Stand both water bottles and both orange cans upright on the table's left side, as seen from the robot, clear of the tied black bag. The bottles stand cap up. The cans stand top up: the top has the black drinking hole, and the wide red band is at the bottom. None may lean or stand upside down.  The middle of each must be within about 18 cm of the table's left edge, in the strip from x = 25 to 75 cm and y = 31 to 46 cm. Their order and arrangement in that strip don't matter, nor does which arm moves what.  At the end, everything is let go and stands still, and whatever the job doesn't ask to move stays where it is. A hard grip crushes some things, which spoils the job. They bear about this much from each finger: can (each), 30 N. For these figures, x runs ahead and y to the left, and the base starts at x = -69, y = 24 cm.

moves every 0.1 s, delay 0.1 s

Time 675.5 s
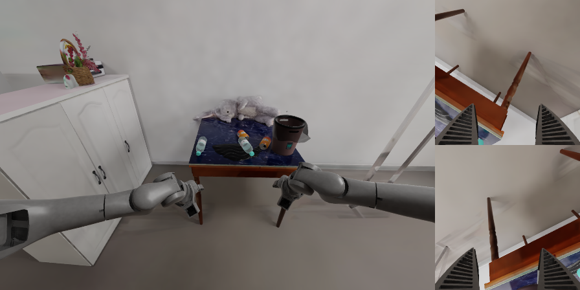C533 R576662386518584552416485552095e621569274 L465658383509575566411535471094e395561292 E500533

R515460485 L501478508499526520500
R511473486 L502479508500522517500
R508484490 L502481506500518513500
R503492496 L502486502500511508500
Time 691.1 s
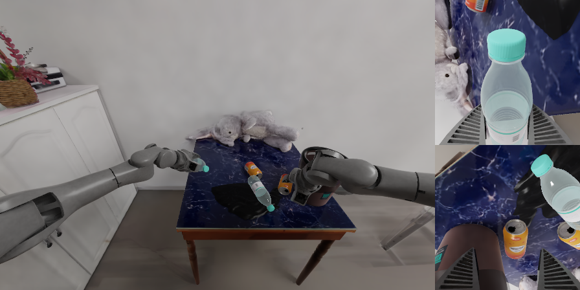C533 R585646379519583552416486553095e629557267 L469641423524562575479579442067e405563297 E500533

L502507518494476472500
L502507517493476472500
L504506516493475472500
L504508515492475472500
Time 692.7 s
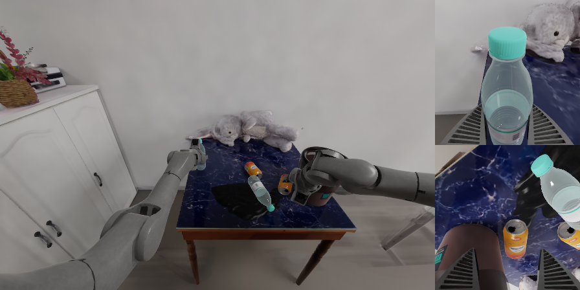C533 R585646379519583552416486553095e629557267 L480650442501562578600499500067e446586299 E500533

L501505500
L501502499
hold
hold
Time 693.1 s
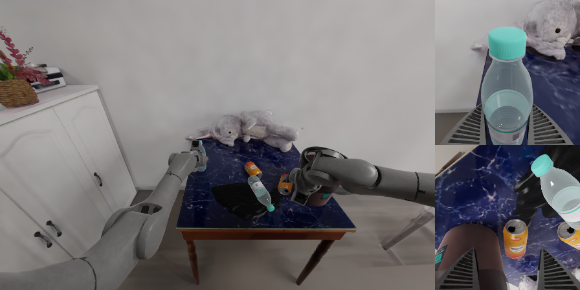C533 R585646379519583552416486553095e629557267 L480651443501562578600498500067e446585299 E500533

hold
R500504504500499500495 L500501499500500500527
R500508507500499500495 L500501499500500500527
R500518516500499499492 L500500499500500500515
R500529522499499499493
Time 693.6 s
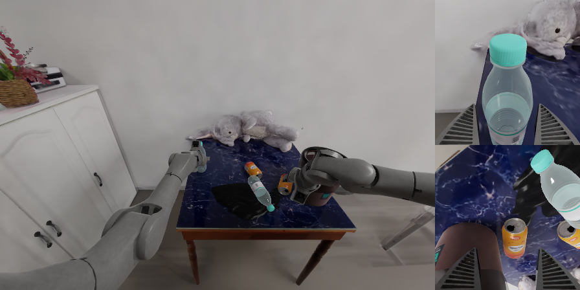C533 R586648384519583552416486553087e627559270 L481651443501562578600498500092e446586299 E500533

R500539528498498499500 L499498496
R500544533498497498500 L499496493
R501542530498498499500 L498491486
R500538525 L497486479
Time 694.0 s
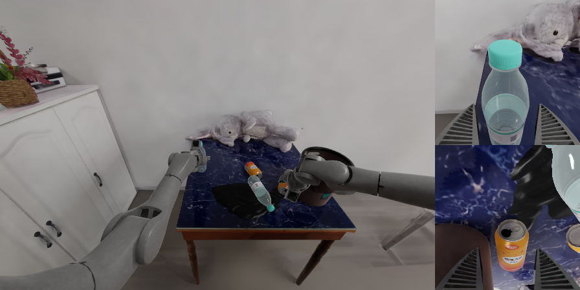C533 R587663396519584551415488551083e621565278 L481648440501562579600498500092e446589296 E500533

R501530517 L495479469
R501524511 L494474462
R501516506499499500495 L480475459501497499500
R500511502499499499495 L467478458503495498500
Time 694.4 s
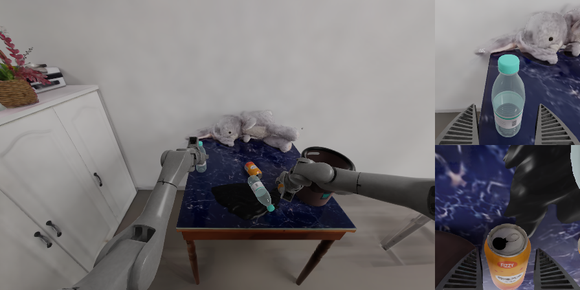C533 R588672403519584551415488551080e615569283 L477636428500560580600498502092e444597284 E500533

R500507500499499499492 L452488461504493497500
R499505499500500500492 L443494466504492496500
R500503498500500500492 L439501471505492496500
R499503498500500500492 L440504475506493497500
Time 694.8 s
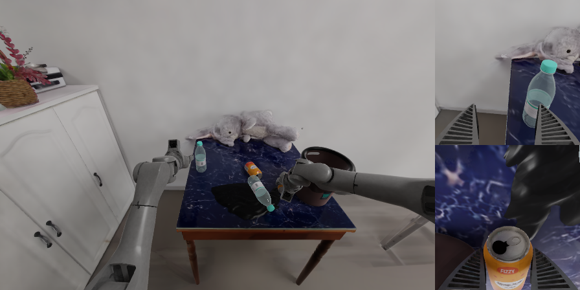C533 R589673403519584551415489551070e614569283 L454631416493554584599492513092e439604269 E500533

R499503498500499500492 L450506479504495498500
R499503498500499500492 L460507482502497498500
R499503497499500500495 L475505488
R500502497499500500495 L485503492
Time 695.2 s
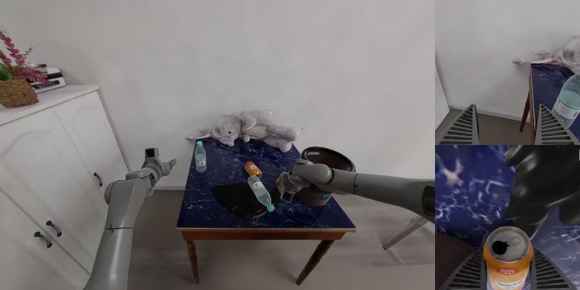C533 R588673403519584551414489550069e614569283 L437633410490551585598489518092e434607258 E500533

R499498498499500500506 L494500496
R499495498 L498499499
R494486498
R489478500
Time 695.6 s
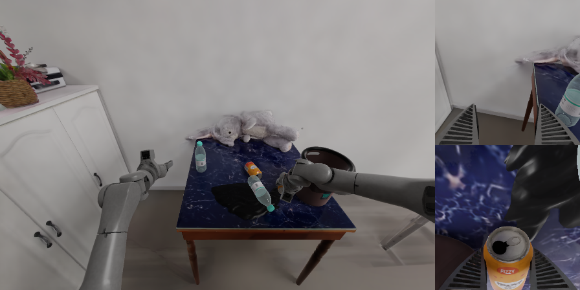C533 R587672401519585550414490550069e615569283 L435633409490551585598489518092e432607256 E500533

R486477504
R486479505
R491486505
R495491506
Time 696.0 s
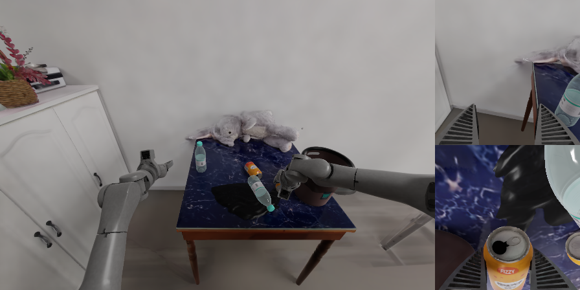C533 R583667401519585550414490550069e615568284 L435633409490551585598489518092e432607256 E500533

R499493505
R499493505
R500493505
R500493505
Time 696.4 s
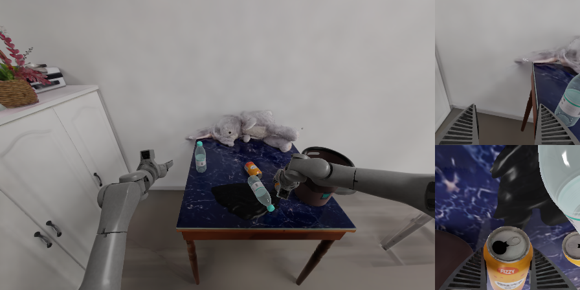C533 R582666401519584550414490550069e615568284 L435633409490551585598489518092e432607256 E500533

R500496503
R500498502
R500498501
hold
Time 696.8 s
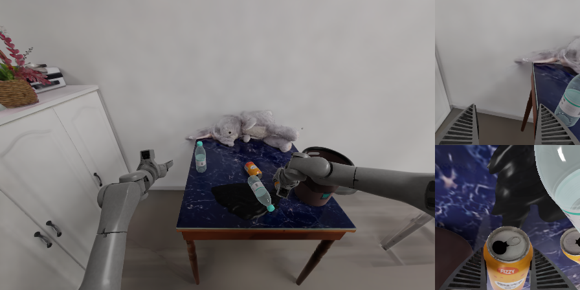C533 R582665402519584550414489550069e615567284 L435633409490551585598489518092e432607256 E500533

hold
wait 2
R499494502
R497489504
R488477509502500504500
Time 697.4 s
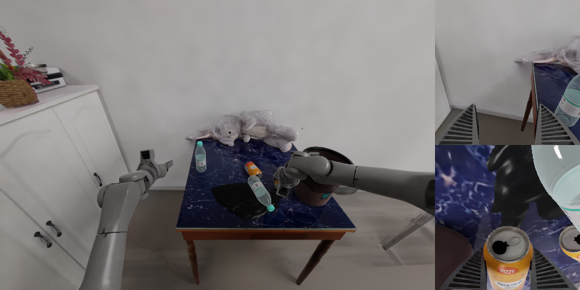C533 R582663403519584551415489551069e615566285 L435633409490551585598489518092e432607256 E500533

R480468512503499508500
R470464517505499517500
R461464519506500525500
R460472516504501529500
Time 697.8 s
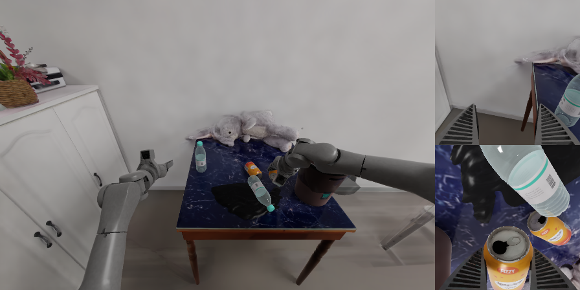C533 R568646410499582557420465549069e617563285 L435633409490551585598489518092e432607256 E500533

R459482511501501531500
R457491507497501531500
R453494505494502531500
R447497502491504529500
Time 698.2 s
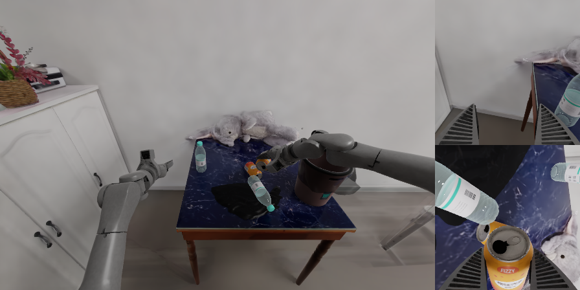C533 R548634416463574556446434552069e617564285 L435633409490551585598489518092e432607256 E500533

R444500499488505527500
R440503496486506526500
R439505494485508524500e472524511
R439509491482510522500e471525508
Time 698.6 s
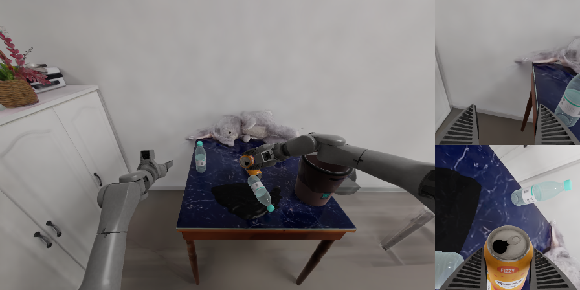C533 R526628418441564550480429567069e609569290 L435633409490551585598489518092e432607256 E500533

R439517485479511521500
R442515485479513519500
R444515485479515518500
R444517483478516518500
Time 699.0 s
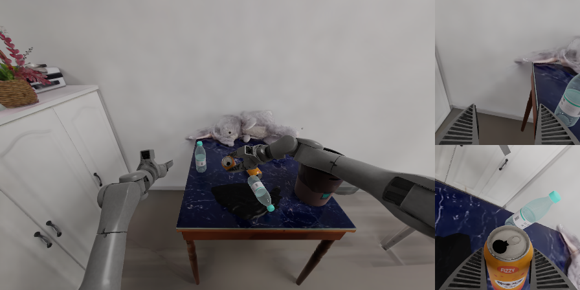C533 R505631417432558544514451586069e598577292 L435633409490551585598489518092e432607256 E500533

R446518482478517517500
R447521480478518516500
R446523478478518516500
R452528478482514512500
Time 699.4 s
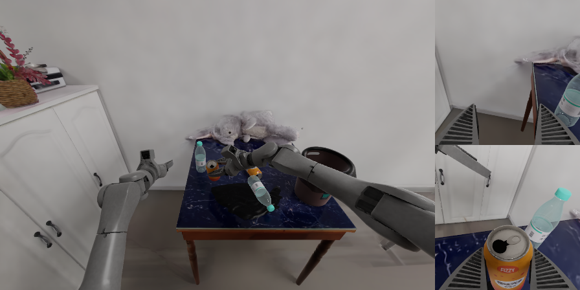C533 R487637414429554546546485588068e586585292 L435633409490551585598489518092e432607256 E500533

R458532479486510509500e462523487
R475531486492506505500e472517488
R487532488496502502500
R497523496
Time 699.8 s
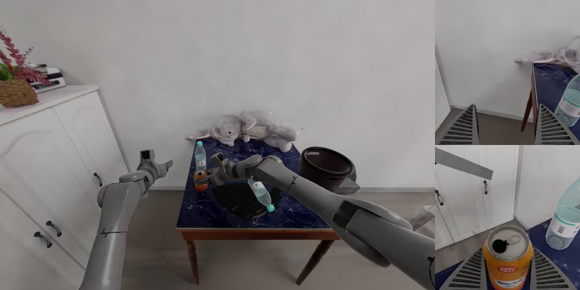C533 R478648410429553546555500583068e575591289 L435633409490551585598489518092e432607256 E500533

R498517497
R498510497
R498507496
R499505496
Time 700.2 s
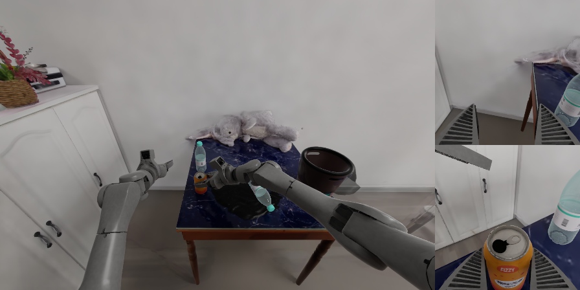C533 R477651411429553547555501583068e574592288 L435633409490551585598489518092e432607256 E500533

R499505496
R500503498
R500502499
hold
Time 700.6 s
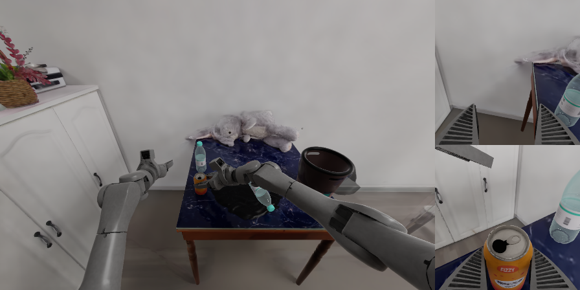C533 R477652410429553546555500583068e574592288 L435633409490551585598489518092e432607256 E500533

hold
hold
hold
R500500500500500500525
R500500500500500500525
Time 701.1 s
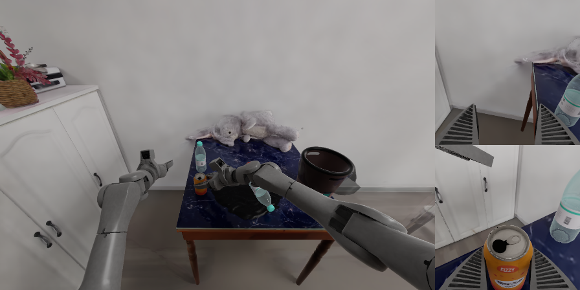C533 R477652410429553546555501583078e574593288 L435633409490551585598489518092e432607256 E500533

R500499499500500500515
hold
R504496498
R508493497
